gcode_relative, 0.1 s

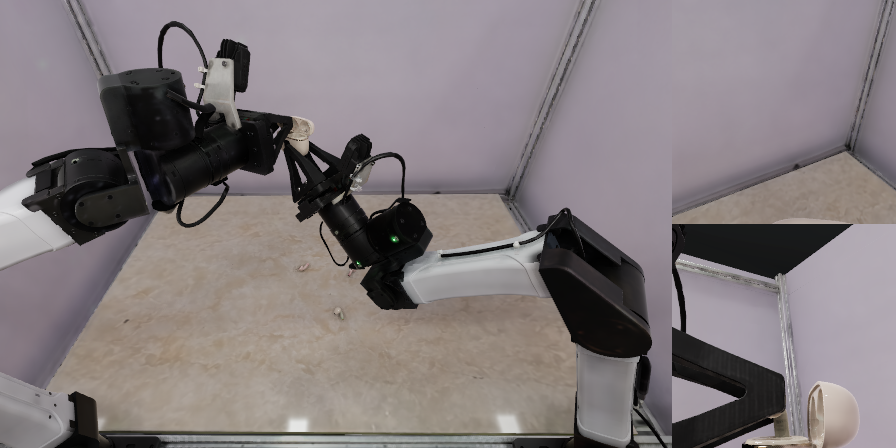R 287 47 427, 50 56 66, 79 -60 -9, 23. L 296 73 466, 84 -53 -7, -52 -84 12, 18. Camera -153 -16 674, 75 2 -67, 1 -100 -2

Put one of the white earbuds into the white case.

T1 G91 G1 X0.0 Y0.0 Z0.0 A0.0 B0.0 C0.0 S0.0
T2 G91 G1 X-0.1 Y-0.5 Z0.2 A0.0 B0.0 C0.0 S3.1
